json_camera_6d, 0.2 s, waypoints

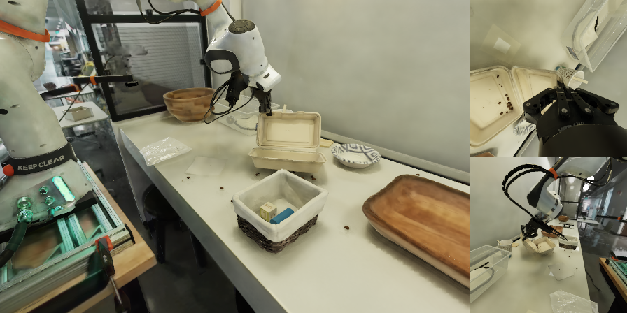R 130 -168 881, 33 53 78, 17 -85 50, 3. Camera 405, -5 -89 -46
{"arm": {"position": [0.130, -0.168, 0.881], "rotation": [-0.927, 0.034, 0.374, 0.171, -0.849, 0.500], "gripper": 0.003}}

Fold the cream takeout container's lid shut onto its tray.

{"arm": {"position": [0.118, -0.164, 0.847], "rotation": [-0.921, 0.040, 0.388, 0.131, -0.905, 0.405], "gripper": 0.000}}
